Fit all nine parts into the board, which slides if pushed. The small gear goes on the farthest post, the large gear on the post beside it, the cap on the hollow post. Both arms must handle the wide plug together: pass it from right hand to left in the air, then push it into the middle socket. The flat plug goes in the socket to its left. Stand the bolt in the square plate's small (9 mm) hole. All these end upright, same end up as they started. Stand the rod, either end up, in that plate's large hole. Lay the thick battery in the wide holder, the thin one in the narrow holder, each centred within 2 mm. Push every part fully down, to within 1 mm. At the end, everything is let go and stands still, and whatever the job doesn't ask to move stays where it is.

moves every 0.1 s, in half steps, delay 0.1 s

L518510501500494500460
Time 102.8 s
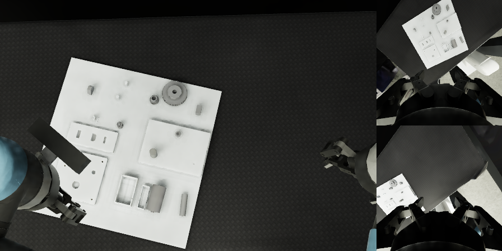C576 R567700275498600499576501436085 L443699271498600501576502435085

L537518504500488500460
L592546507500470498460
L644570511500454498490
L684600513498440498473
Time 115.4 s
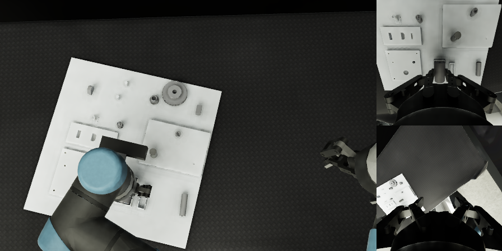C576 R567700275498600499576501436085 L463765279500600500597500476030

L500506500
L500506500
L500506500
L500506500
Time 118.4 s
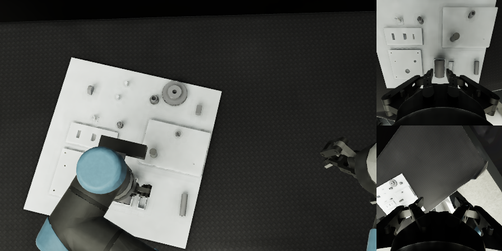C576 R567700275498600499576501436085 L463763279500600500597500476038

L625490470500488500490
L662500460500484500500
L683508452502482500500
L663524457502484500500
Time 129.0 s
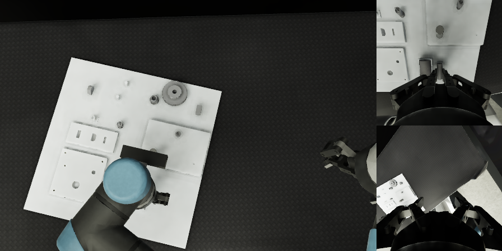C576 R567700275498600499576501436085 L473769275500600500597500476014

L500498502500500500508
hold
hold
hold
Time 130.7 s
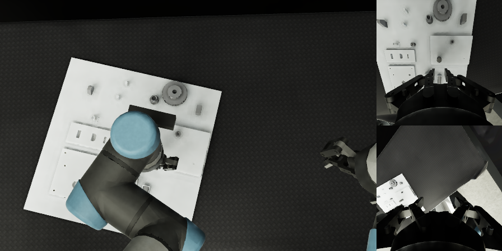C576 R567700275498600499576501436085 L478757294500600500597500476028

L507512533
L503508516
L501506508
L501504504
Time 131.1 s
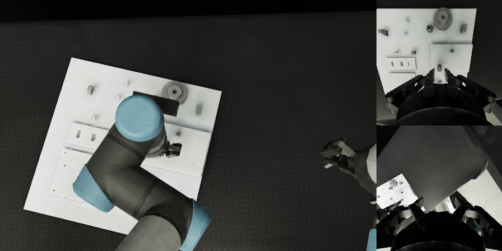C576 R567700275498600499576501436085 L479758299500600500597500476028

hold
hold
hold
hold
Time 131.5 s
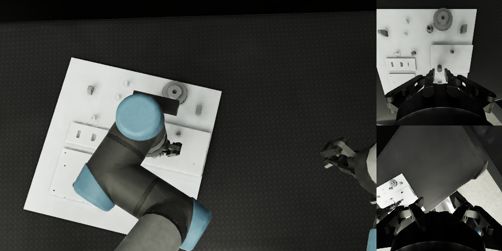C576 R567700275498600499576501436085 L479758300500600500597500476028

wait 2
L500502498
L500504498
L500506498
L498508498
L498508498
L498508498
L498508498
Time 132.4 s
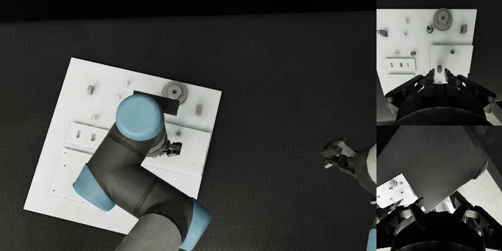C576 R567700275498600499576501436085 L479759300500600500597500476028

L497508496
L499510496
L499510496
L499510496
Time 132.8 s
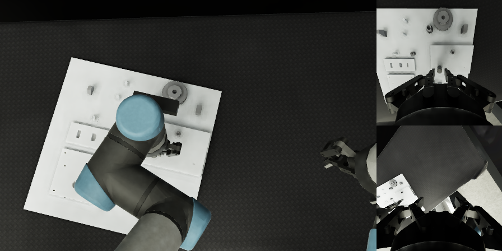C576 R567700275498600499576501436085 L479759300500600501597500476028

L499510496
L499510496
L500510498
L500510498
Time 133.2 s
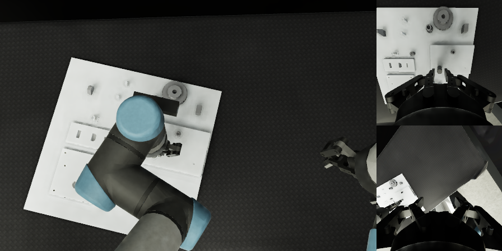C576 R567700275498600499576501436085 L479760300500600501597500476028

L500510498
L499510496
L497510496
L497510496
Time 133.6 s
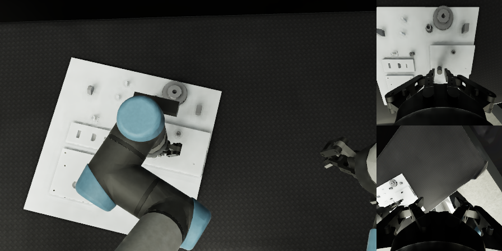C576 R567700275498600499576501436085 L479761300500600501597500476028

L497510496
L499512496
L499510496
L499510496
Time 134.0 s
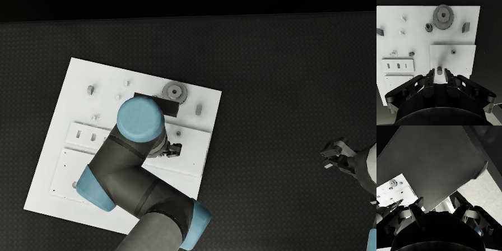C576 R567700275498600499576501436085 L479762300500600501597500476028

L499510496
L499510496
L500510498
L500510498
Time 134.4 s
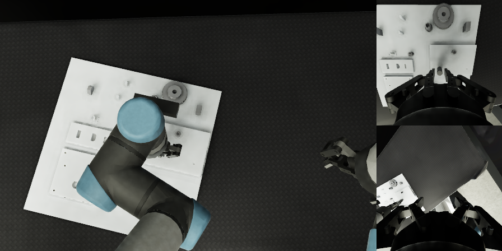C576 R567700275498600499576501436085 L479763300500600501597500476028

L500510498
L499510496
L497510496
L497510496
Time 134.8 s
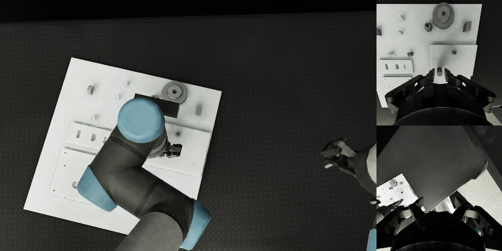C576 R567700275498600499576501436085 L479764300500600501597500476028

L497510496
L499508496
L499506496
L499504496
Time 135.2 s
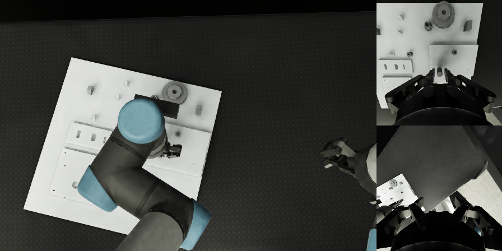C576 R567700275498600499576501436085 L479765300500600501597500476028

L499504496
L499504496
L500504498
hold
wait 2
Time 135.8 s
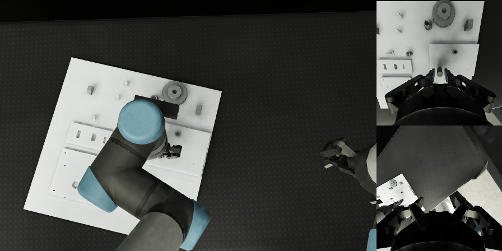C576 R567700275498600499576501436085 L479765300500600500597500476028

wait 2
L500498500500500500472
L500498500500500500472
L500498500500500500472
hold
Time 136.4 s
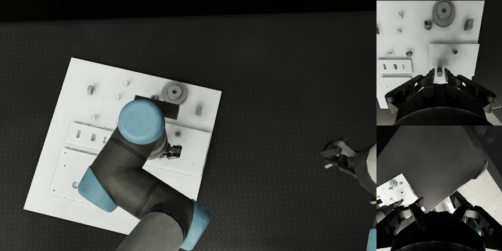C576 R567700275498600499576501436085 L479766300500600500597500476022

L500498500500500500484
L500498500500500500485
L500500500500500500485
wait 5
L500498500
hold
hold
L500474500
L500452500
L500430500
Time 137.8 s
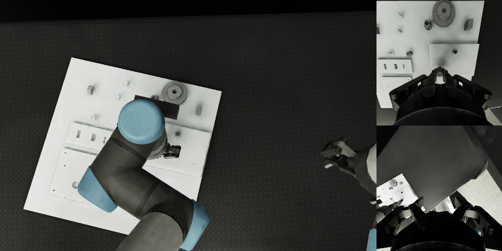C576 R567700275498600499576501436085 L479765300499600500597501476016

L500414500
L489430498
L479450493
L444470481
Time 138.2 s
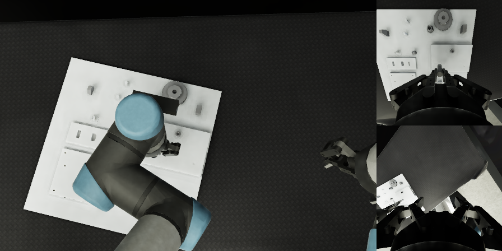C576 R567700275498600499576501436085 L479756299499600500597501476016

L414484469
L377494455
L349498443
L332506436
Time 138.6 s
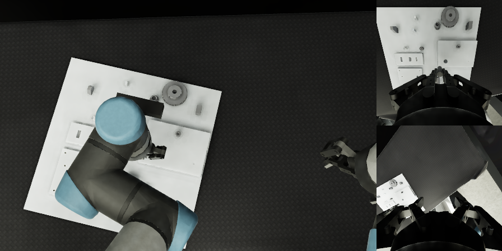C576 R567700275498600499576501436085 L472753297500600500597500476016

L321514432
L327532433
L336548435
L368550448
